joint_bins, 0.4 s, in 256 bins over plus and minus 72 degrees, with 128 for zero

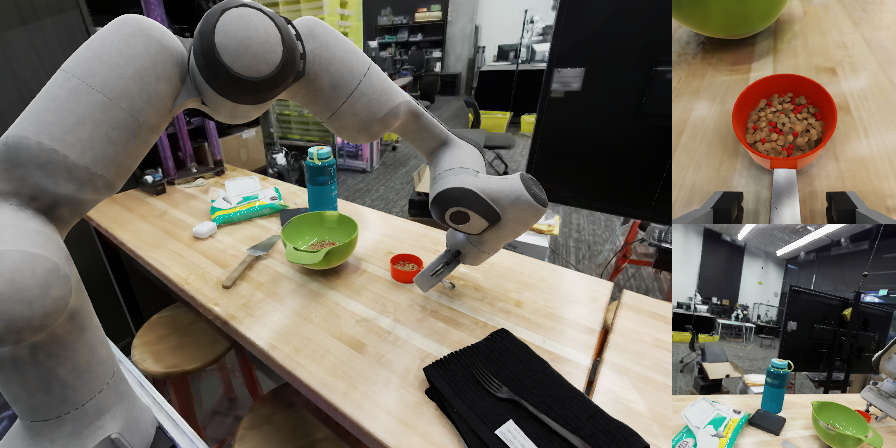R joints -9 49 -27 -91 54 107 -100, 583 -248 33, 5 56 -83, 100 -10 0, 46. Camera -32 -474 488, 70 55 -46, 60 -80 -4

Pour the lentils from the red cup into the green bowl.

128 128 128 128 128 128 128 147
